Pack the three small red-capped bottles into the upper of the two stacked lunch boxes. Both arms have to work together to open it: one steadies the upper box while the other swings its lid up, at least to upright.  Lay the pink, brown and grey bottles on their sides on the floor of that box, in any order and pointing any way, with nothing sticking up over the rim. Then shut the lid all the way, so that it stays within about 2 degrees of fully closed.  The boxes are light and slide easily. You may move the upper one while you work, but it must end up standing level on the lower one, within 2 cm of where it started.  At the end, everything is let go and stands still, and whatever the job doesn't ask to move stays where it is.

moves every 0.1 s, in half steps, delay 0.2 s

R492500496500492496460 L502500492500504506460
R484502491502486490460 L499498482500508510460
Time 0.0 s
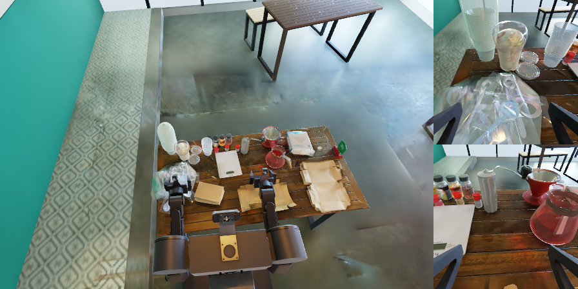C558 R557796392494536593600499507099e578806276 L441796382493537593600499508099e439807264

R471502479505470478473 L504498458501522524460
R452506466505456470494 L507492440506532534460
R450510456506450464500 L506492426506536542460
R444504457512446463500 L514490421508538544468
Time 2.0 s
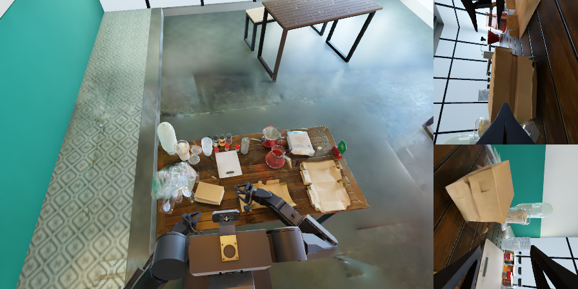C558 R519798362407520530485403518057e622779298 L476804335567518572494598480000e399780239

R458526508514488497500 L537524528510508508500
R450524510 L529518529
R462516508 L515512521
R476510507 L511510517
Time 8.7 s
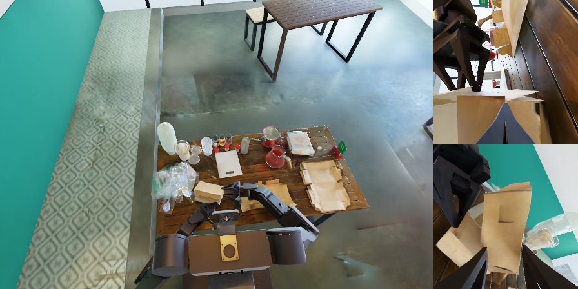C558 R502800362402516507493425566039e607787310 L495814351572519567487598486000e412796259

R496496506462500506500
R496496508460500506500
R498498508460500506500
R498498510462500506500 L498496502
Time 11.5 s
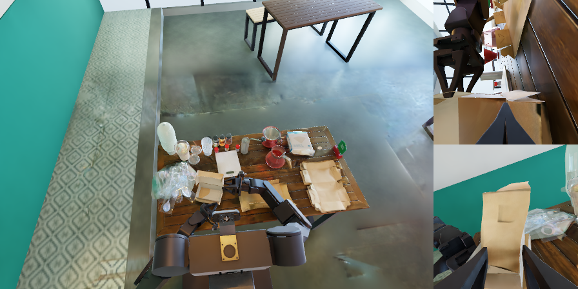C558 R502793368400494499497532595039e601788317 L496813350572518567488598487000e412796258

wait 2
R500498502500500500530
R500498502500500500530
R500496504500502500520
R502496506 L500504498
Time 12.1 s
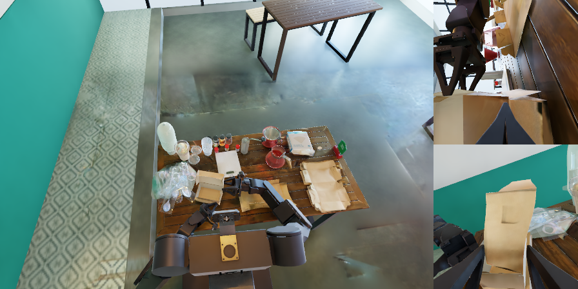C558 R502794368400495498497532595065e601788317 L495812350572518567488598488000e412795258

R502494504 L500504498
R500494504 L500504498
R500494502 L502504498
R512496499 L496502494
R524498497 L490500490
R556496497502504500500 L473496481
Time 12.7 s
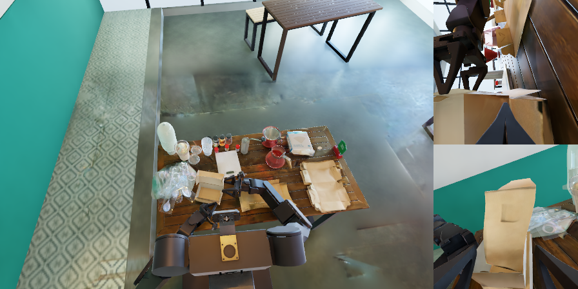C558 R502794368400495499497532595068e603787316 L495812350572518567487598488000e411795257

R580496496502506500500 L461494472
R582498540505526488500 L440490467500502498500
R568498587509544478500 L428486467
R541484608515546477500 L413484482498504500500
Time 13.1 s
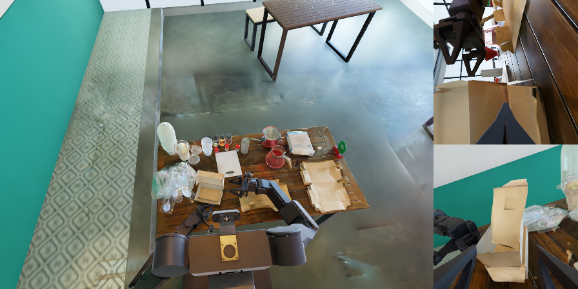C558 R516795371400500507507531595068e609784314 L488811345573517567487599489000e405790254

R524486615513546475500 L412480494
R506494620509548474500 L409476516502504502500
R486484627509546476500 L411480522500506502500
R466484622505544480500 L409486532498506502500
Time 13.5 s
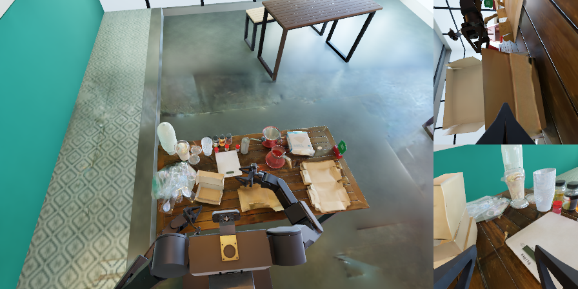C558 R526800396413523544548519586068e609784313 L471806344576516563488599489000e393779251

R462496622503544478500 L404488543498504504500
R456512614497540480500 L410488544500502504500
R453528610491538482500 L418490538500502502500
R450540591491532486500 L431494531
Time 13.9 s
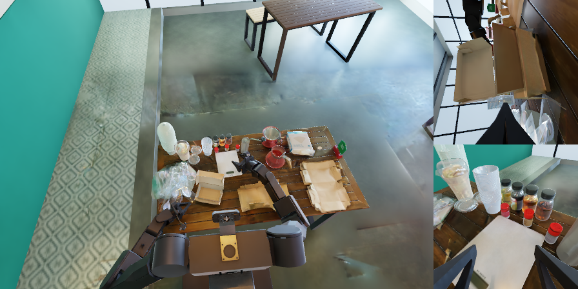C558 R523800421439537570577505564068e596787323 L455802349580517558487599490000e385770254

R447548573494526490500 L439494529500500502500
R458552548496518496500 L459496520
R468550534498512500500 L469500518
R479538521500508500500 L483500511
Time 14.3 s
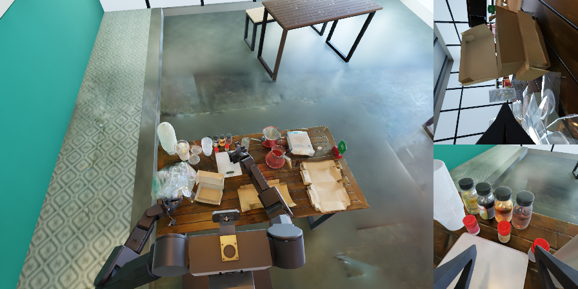C558 R517808437458542580589500547068e581788332 L446800353581518555485598490000e382766257

R479526511 L488500509
R478506505 L490500508
R478496505 L490500506
R478492503 L490500506
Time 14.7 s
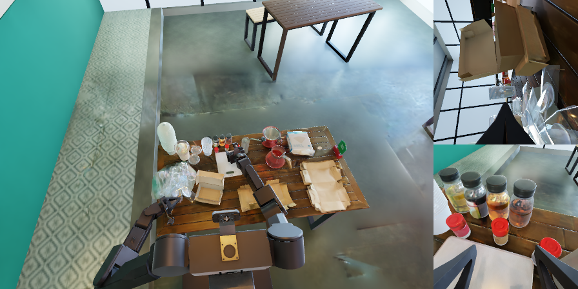C558 R517814440462543582591500542068e576788334 L445800353581518555485598490000e381765257

R478492501 L492500506
R478494501 L494500504
R476494501
R482494501
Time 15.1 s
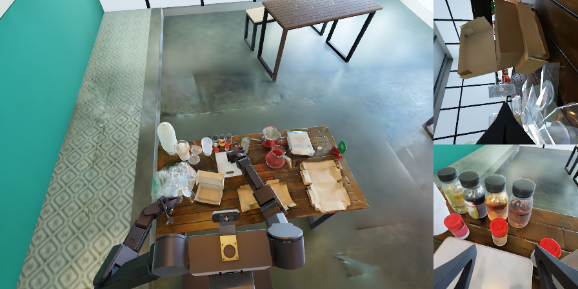C558 R517814440462543582591500542068e575787335 L443800354581518556486598490000e381765258

R492496500
hold
hold
R498502504502502500470
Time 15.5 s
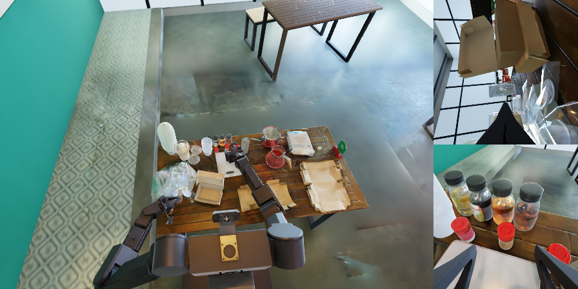C558 R514813440461542582590500543068e574787335 L443800354581518556486598490000e381765258

R496506506502502500470
R489514515498500502483
R485518523
R486520533
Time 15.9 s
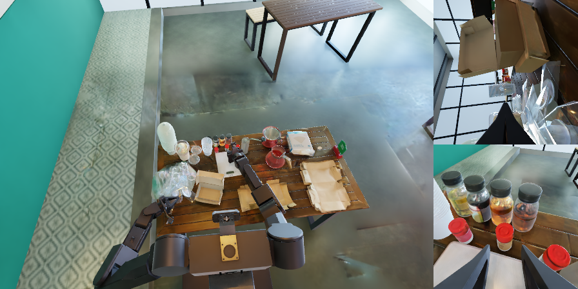C558 R514814442461541583591500542036e573786337 L443800354581518556486598490000e381765258

R486522533498502500500
R487524525
R489524519
R494520510
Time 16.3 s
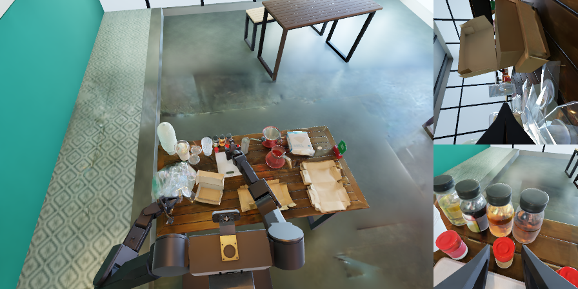C558 R511816448462540583591500542037e568783342 L443800354581518556486598490000e381765258

R498514506
R498506502
R498504500
R494500500
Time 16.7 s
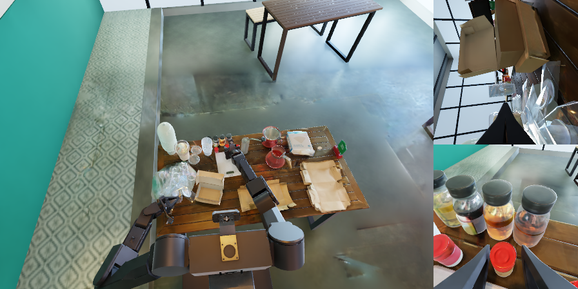C558 R511819450462542583591500541037e566781344 L443800354581518556486598490000e381765258

R494500500
R496500500
hold
hold
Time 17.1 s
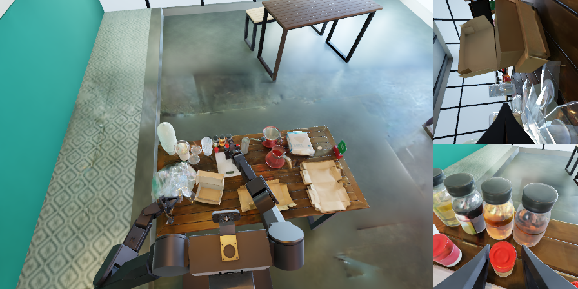C558 R510819450462542583591500541037e565780344 L443800354581518556486598490000e381765258

hold
R500500500500500498483
R500500500500500498483
R498498500500500500491
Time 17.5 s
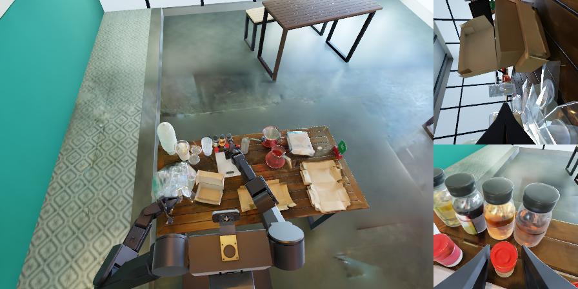C558 R510819450462542583591500542033e565780345 L443800354581518556486598490000e381765258

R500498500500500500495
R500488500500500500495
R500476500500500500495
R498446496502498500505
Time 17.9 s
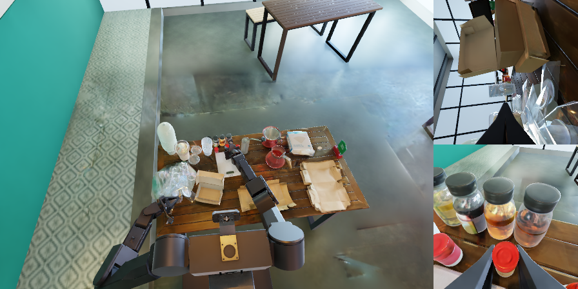C558 R510819450462543582591500542025e565780345 L443800354581518556486598490000e381765258

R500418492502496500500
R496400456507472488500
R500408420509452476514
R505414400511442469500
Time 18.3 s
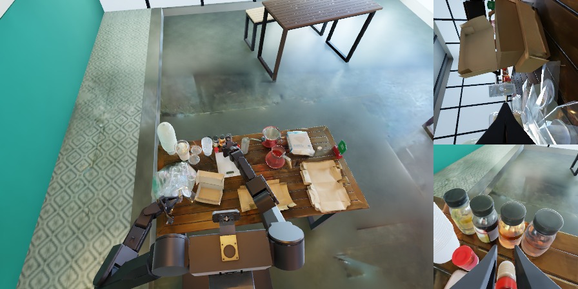C558 R505805447456546577586497551019e570780344 L443800354581518556486598490000e381765258

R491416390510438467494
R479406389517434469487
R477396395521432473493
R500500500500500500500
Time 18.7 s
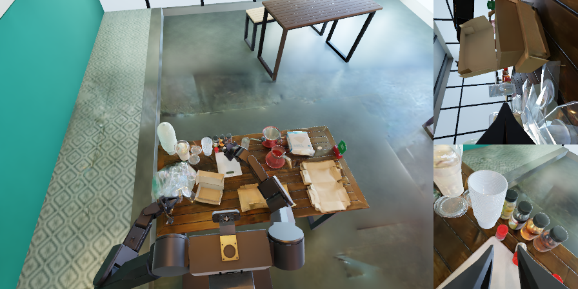C558 R502791424437556554551478583019e583777343 L443800354581518556486598490000e381765258

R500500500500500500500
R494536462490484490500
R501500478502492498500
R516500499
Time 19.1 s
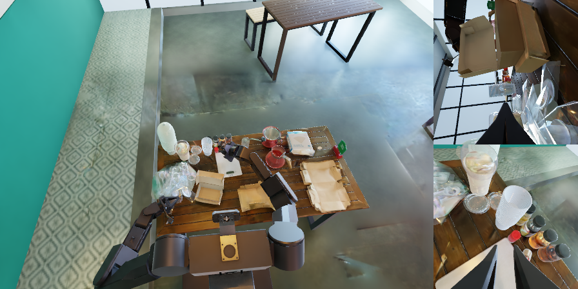C558 R498786418432558546537473589019e586773345 L443800354581518556486598490000e381765258

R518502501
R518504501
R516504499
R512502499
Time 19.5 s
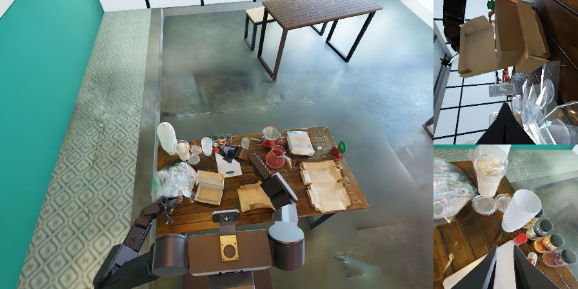C558 R498786418432557546537473589019e587773345 L443800354581518556486598490000e381765258

R504504496
R502506496
R504506498
R504504500
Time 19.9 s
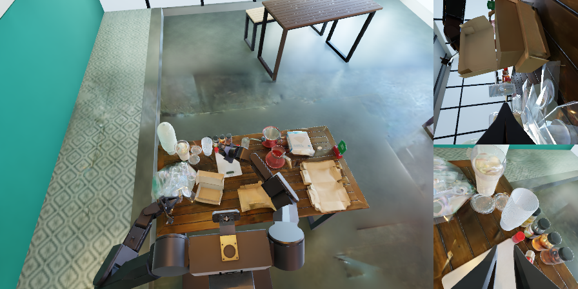C558 R499786418432557546538473589019e587773345 L443800354581518556486598490000e381765258

hold
hold
hold
R502500502502494496526
R504502504506490492526
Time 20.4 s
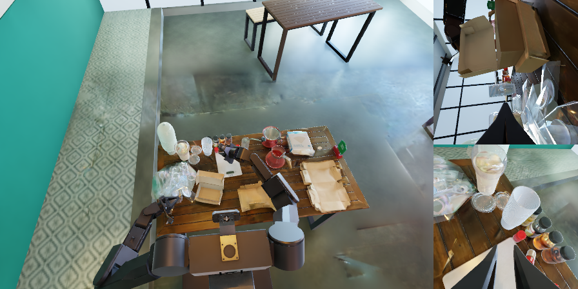C558 R499786418433558546538473589019e588773345 L443800354581518556486598490000e381765258

R511502515513478481514
R515500525519466473500
R522498537522460465500
R526504537526454459500
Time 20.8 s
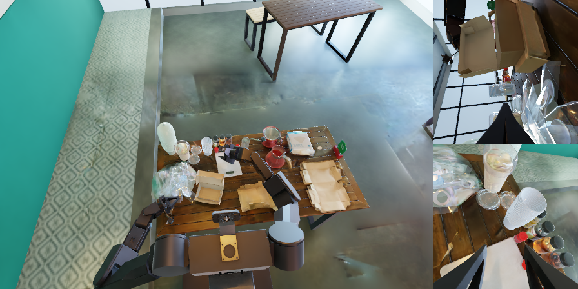C558 R500787418431560540519462591043e589767348 L443800354581518556486598490000e381765258

R526510537526452457500
R524510533524452459500
R524510535526452459500
R524512531526452457500
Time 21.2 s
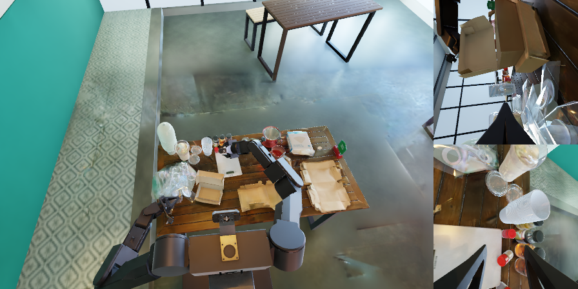C558 R504789423436571528473445579043e588749358 L443800354581518556486598490000e381765258

R521514529526450455500
R515514529528448457500
R505514526528448457500
R503518524528448457500
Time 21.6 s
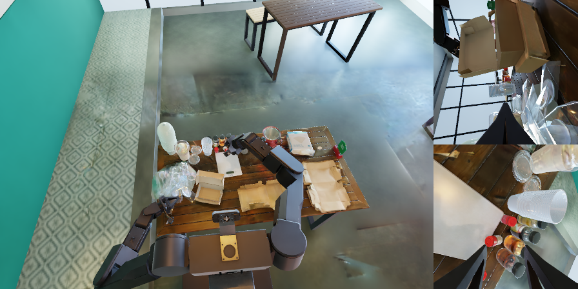C558 R510792428449583522432445549043e583732365 L443800354581518556486598490000e381765258

R505520526528448459500
R509520530528450457500
R510520532528450459500
R504518532528450461500
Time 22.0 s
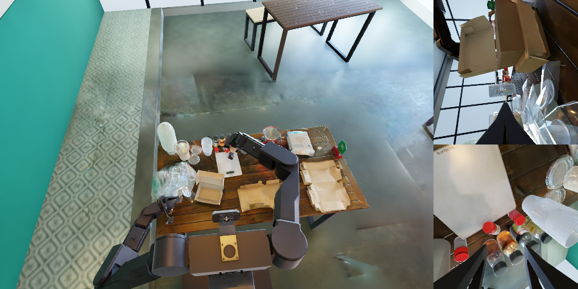C558 R512798432465591522407463507043e574724368 L443800354581518556486598490000e381765258

R505522530524460465500
R503524530523466469500
R499526528519472475500
R497532522513478479500
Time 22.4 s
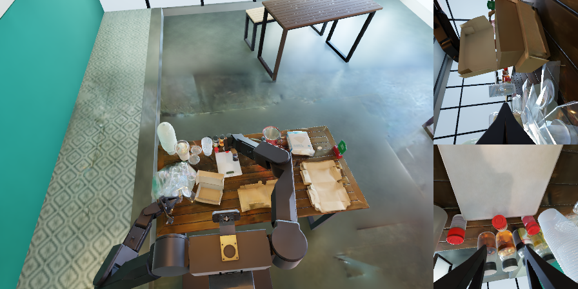C558 R513805436478593529405487471043e566722369 L443800354581518556486598490000e381765258

R497528516509486486500
R498530508506494490500
R498518504502498494500
R496506504
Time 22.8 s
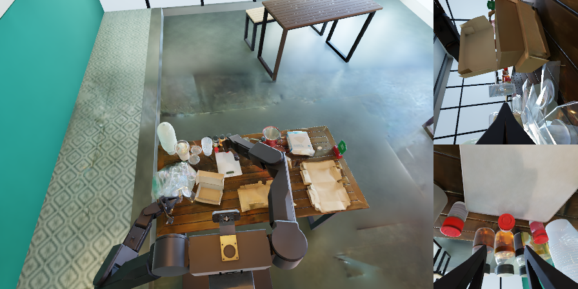C558 R513809439483593533408498460043e561724370 L443800354581518556486598490000e381765258

R494498504
R492498502
R492498502
R494498502
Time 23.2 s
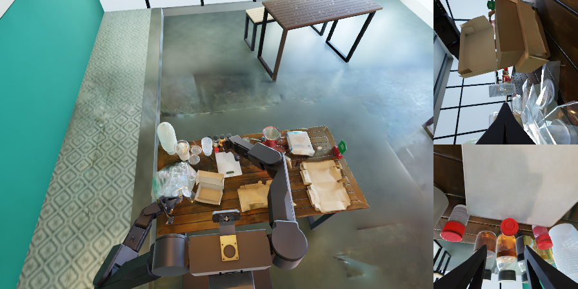C558 R513810439484593533408498460043e560725370 L443800354581518556486598490000e381765258

R498498504
R502498504
R500496502
hold
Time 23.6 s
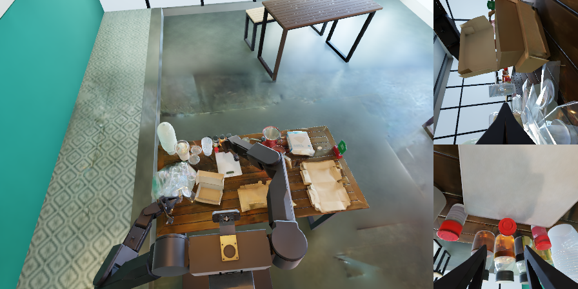C558 R513810439485593534408499460043e559725370 L443800354581518556486598490000e381765258

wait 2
R496506500
R494514502502498500500
R490528506
R494548506
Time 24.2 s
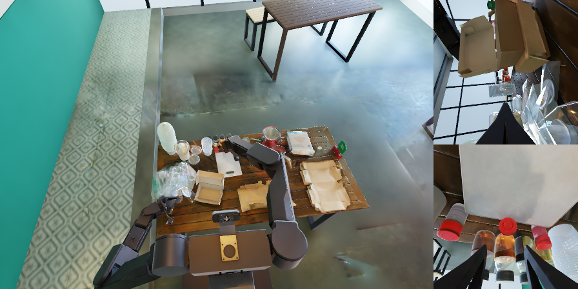C558 R511810440484593534409499459043e557726370 L443800354581518556486598490000e381765258

R500556506
R506550508
R511534513
R513526513
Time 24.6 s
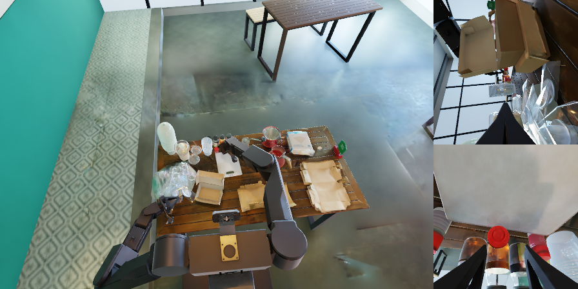C558 R508818441483593533409499458043e551731369 L443800354581518556486598490000e381765258

R510520508
R510520502
R508516500
R508512498
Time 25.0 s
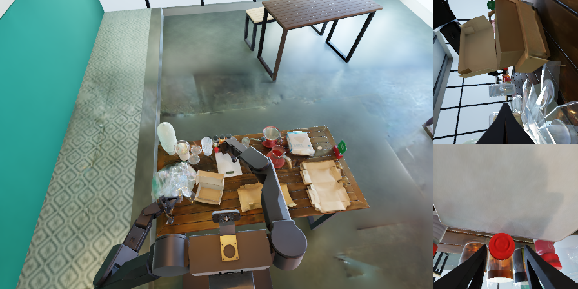C558 R509820443483592535409499459043e548734368 L443800354581518556486598490000e381765258

R506512498
R504512496
R506512496
R502510496
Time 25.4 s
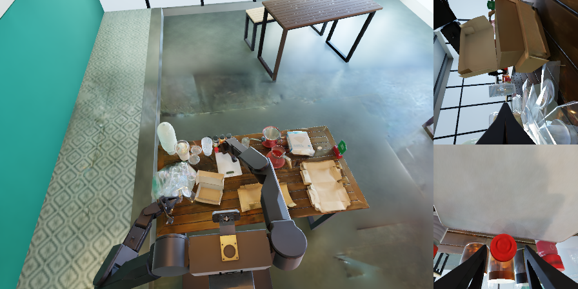C558 R509820443484592535409499459043e547735368 L443800354581518556486598490000e381765258

R502506498
hold
hold
hold
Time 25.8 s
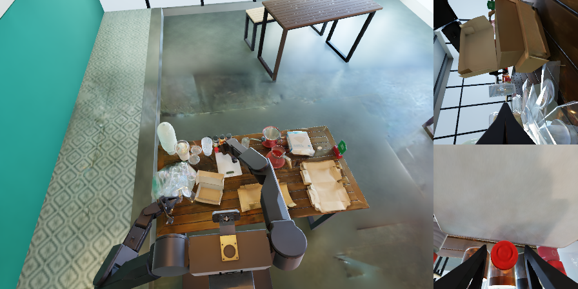C558 R510821443484593534409499459043e547735368 L443800354581518556486598490000e381765258

R502500500500498500476
R500502498500498500476
R502502500500500500487
R502502498500500500495
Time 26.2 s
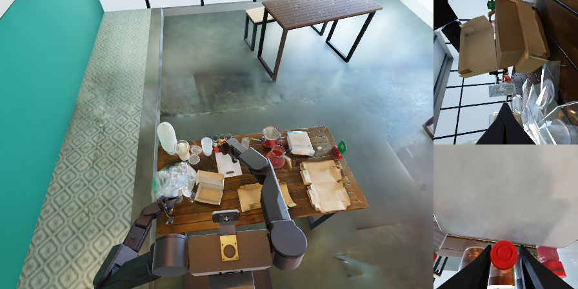C558 R509821443484593534409500459025e547735368 L443800354581518556486598490000e381765258

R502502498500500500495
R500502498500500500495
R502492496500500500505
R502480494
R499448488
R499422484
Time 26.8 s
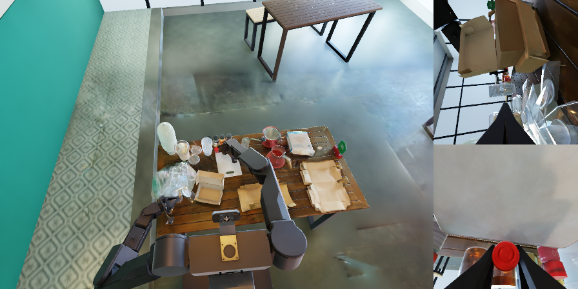C558 R510821442485593535408500460025e550733368 L443800354581518556486598490000e381765258

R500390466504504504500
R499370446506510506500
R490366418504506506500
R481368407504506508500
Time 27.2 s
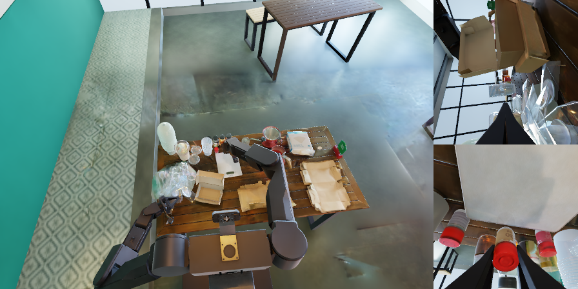C558 R515807436491592537406504467025e561722369 L443800354581518556486598490000e381765258

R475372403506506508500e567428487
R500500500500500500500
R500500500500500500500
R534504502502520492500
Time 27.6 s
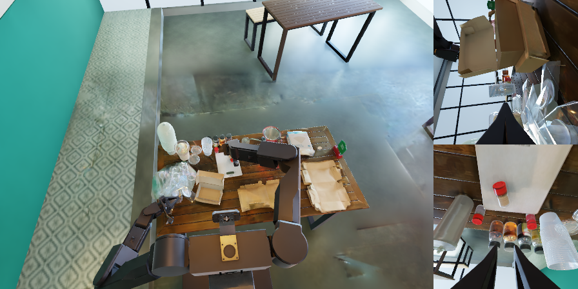C558 R511789423487591539405501467019e572711368 L443800354581518556486598490000e381765258

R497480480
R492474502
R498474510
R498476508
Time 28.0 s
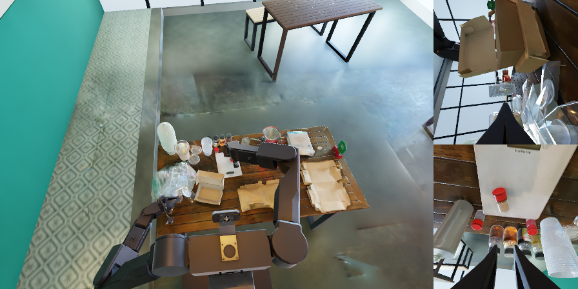C558 R515793422496592539403506476019e572712369 L443800354581518556486598490000e381765258

R498476508
R500482506
R502492504
hold
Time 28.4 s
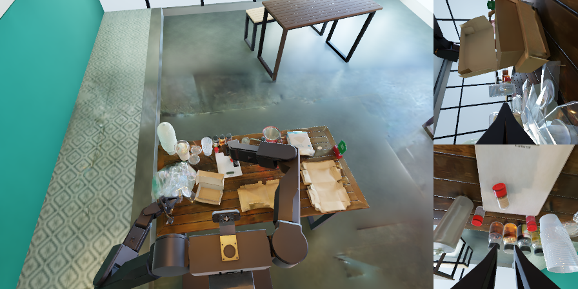C558 R515791423495591540403506476019e572711368 L443800354581518556486598490000e381765258

hold
hold
hold
R504512498494494500525
R508528496486488499525
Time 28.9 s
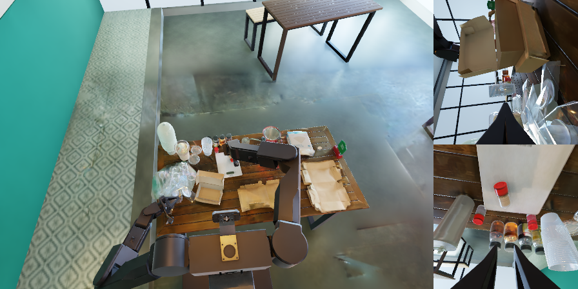C558 R516791423495591540403506476019e573711368 L443800354581518556486598490000e381765258

R528558499478482495514
R544586504472476491500
R551592512477486489500
R547594512485496489500
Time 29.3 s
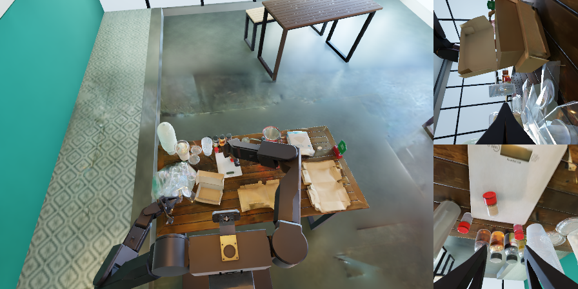C558 R513796420486596524410498457043e573712368 L443800354581518556486598490000e381765258

R522570505492498492500
R506548502496500494500
R494530498
R494524494e492522500
